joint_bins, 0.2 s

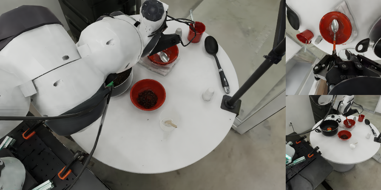R joints -33 67 38 -86 -33 165 -54, 789 34 164, 42 30 -85, -83 50 -24, 43. Camera 248 -368 871, 34 30 -89, 64 -77 -1

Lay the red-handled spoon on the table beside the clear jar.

136 137 129 142 128 124 127 122
